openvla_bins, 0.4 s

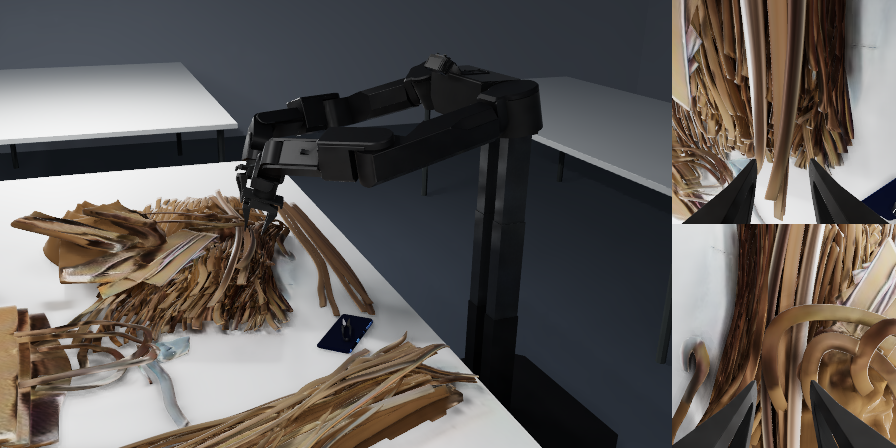R -242 -67 2092, -16 98 -11, -92 -19 -35, 42. L -203 11 1853, -28 91 32, 96 24 15, 39. Camera 839, 0 -94 -34

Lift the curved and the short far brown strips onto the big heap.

155 109 136 128 128 127 127 158 119 122 128 129 128 116
